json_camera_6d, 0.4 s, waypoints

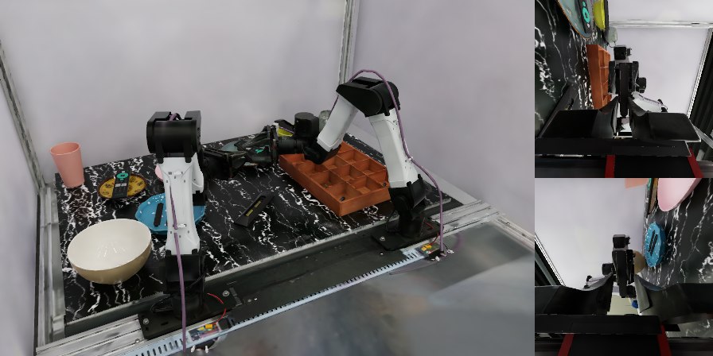R -56 -76 1218, -100 5 -6, 1 87 50, 40. L -76 -62 1187, 49 -44 75, -1 -87 -50, 16. Camera 705, 0 -86 -51
{"right": {"position": [-0.056, -0.076, 1.218], "rotation": [-0.083, -0.498, 0.863, 0.014, 0.866, 0.500], "gripper": 0.040}, "left": {"position": [-0.076, -0.062, 1.187], "rotation": [-0.872, -0.238, 0.428, -0.009, -0.866, -0.500], "gripper": 0.016}}

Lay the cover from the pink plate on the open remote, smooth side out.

{"right": {"position": [-0.063, -0.082, 1.217], "rotation": [-0.081, -0.503, 0.860, 0.011, 0.863, 0.506], "gripper": 0.040}, "left": {"position": [-0.076, -0.062, 1.187], "rotation": [-0.870, -0.243, 0.429, -0.007, -0.864, -0.504], "gripper": 0.001}}
